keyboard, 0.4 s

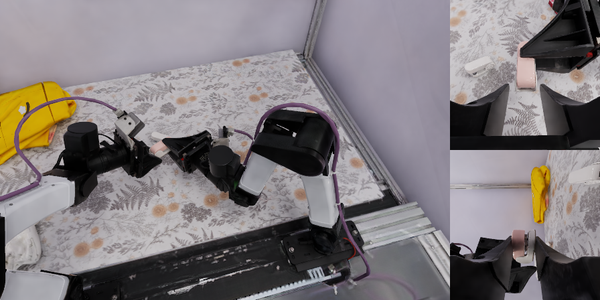R -148 658 491, -67 2 74, 2 100 -1, 31. L -192 661 462, 70 36 62, 68 -4 -74, 45. Camera 795, 0 81 58, 100 0 0

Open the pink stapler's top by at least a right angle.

R> x7 L> x6
